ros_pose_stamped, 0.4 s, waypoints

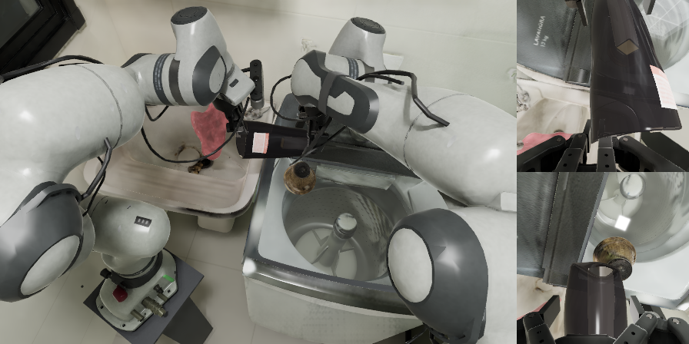R 470 111 563, -16 18 -97, -75 -67 0, 88. L 402 261 584, 16 -18 -97, -84 -55 -4, 12. Camera -61 -96 1282, 45 29 -84, 55 -84 0
right_pose: {position: {x: 0.4696, y: 0.1115, z: 0.5634}, orientation: {x: -0.906, y: 0.406, z: 0.109, w: 0.048}}
right_gripper: {position: 0.0877}
left_pose: {position: {x: 0.4022, y: 0.2612, z: 0.5836}, orientation: {x: 0.872, y: -0.473, z: 0.117, w: 0.042}}
left_gripper: {position: 0.0117}

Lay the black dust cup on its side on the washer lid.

right_pose: {position: {x: 0.4684, y: 0.1125, z: 0.5549}, orientation: {x: -0.906, y: 0.405, z: 0.110, w: 0.051}}
right_gripper: {position: 0.0479}
left_pose: {position: {x: 0.4024, y: 0.2614, z: 0.5831}, orientation: {x: 0.870, y: -0.477, z: 0.114, w: 0.041}}
left_gripper: {position: 0.0000}
